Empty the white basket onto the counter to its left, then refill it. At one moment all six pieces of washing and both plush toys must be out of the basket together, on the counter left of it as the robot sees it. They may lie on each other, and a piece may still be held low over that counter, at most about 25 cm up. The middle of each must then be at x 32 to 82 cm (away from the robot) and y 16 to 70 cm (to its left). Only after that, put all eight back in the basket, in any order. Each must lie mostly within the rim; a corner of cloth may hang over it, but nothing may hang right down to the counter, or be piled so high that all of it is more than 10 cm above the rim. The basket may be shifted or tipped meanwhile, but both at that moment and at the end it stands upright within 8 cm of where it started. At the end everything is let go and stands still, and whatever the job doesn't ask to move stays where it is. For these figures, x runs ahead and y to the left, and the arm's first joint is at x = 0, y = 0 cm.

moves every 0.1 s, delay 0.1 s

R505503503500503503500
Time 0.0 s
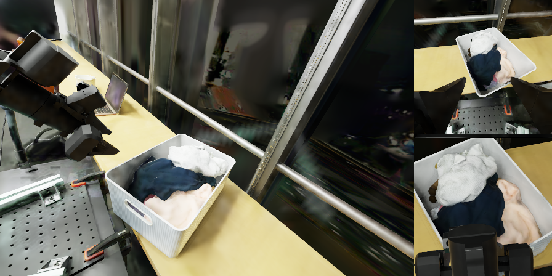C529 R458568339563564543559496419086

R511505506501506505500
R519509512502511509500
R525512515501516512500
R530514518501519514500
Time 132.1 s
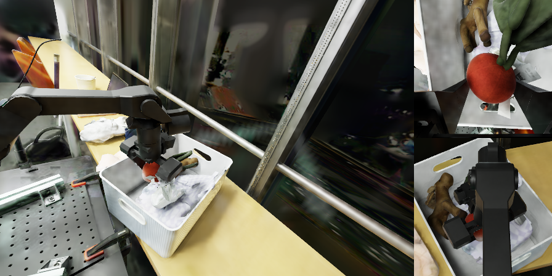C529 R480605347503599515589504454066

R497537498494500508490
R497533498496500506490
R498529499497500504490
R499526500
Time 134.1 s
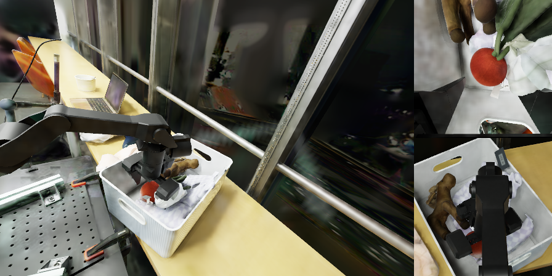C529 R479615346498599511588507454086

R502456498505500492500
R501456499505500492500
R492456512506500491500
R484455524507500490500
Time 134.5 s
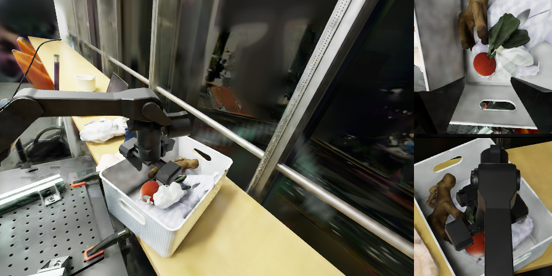C529 R480597347509598518589500454086

R472468539506500492500
R464483548505501495500
R460495553504501497500
R459499554504501497500
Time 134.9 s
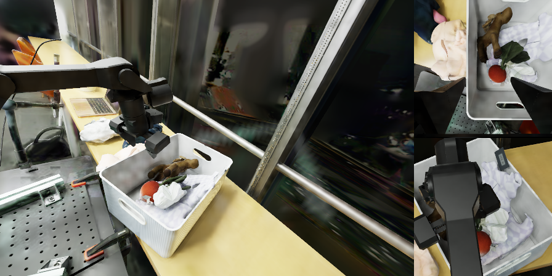C529 R466588366518595525589496454086

R460502553503501497500
R461504552503501497500
R463515549500501499500
R466525546
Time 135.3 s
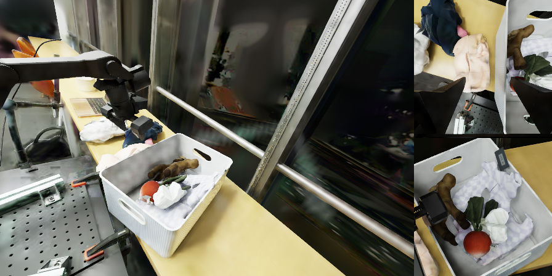C529 R451590387521594528588494453086

R476529532496501501500
R483526522496500502500
R493514509
R498505502
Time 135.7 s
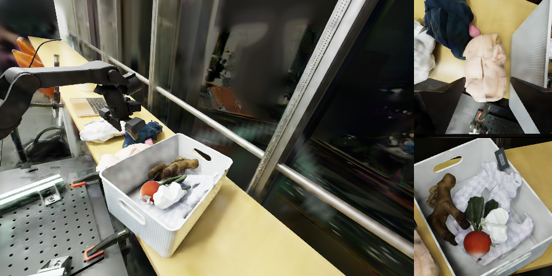C529 R443601397520595523588493453086

hold
hold
hold
hold
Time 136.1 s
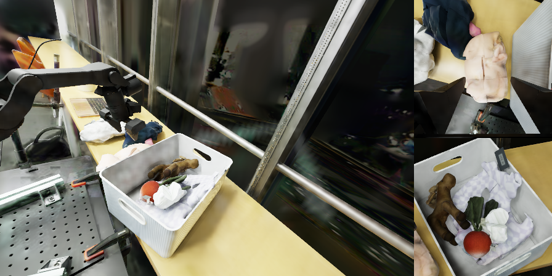C529 R443601396520595523588493453086

hold
R501510501499500501500
R504520502497500501500
R505534504495500502500
R506542504494500503500
R505538503494500503500
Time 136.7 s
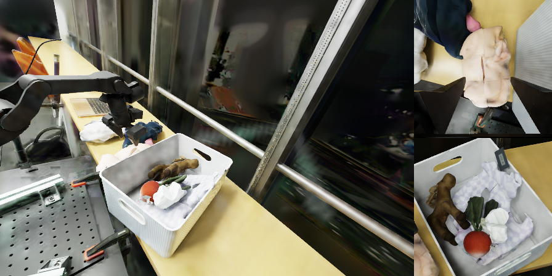C529 R445612397517597518588493453086

R503530502495499502500
R502526501496500502500
R501525501497500502500
R501526500497500502500
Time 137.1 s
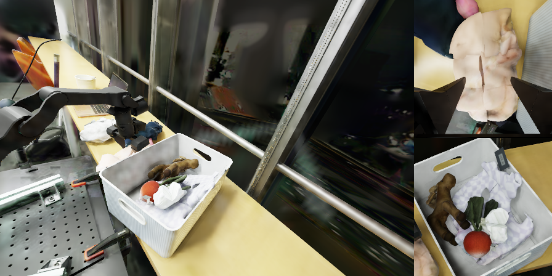C529 R446624397514598512588493453086

R501525500497500501500
R500523500497500501500
R501521499497500501500
R500512500498500501460
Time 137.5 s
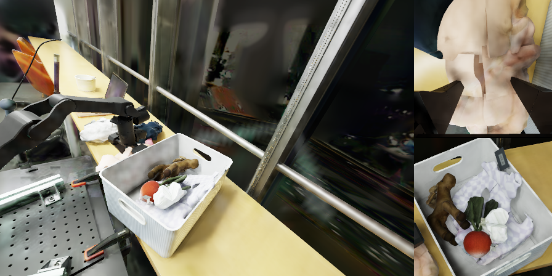C529 R445632398512599509588493454086

R500507499499500501460
R501505497499500500460
R500507496498500501460
R499509496497500501469
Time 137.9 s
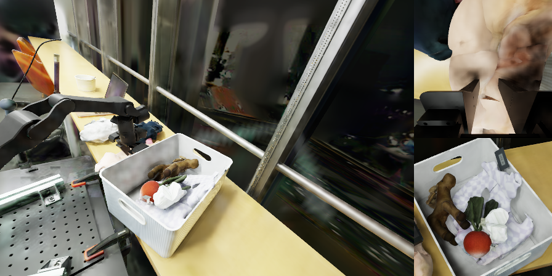C529 R446631399514598512588493454022

R499508497497500501479
R499508495497500501488
R499508496498500501488
R500508495498501501488
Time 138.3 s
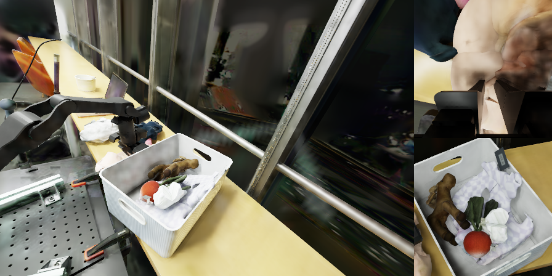C529 R446631399514598512589493454012

R499507495
R499507495497500501490
R499507496497500501490
R499507496
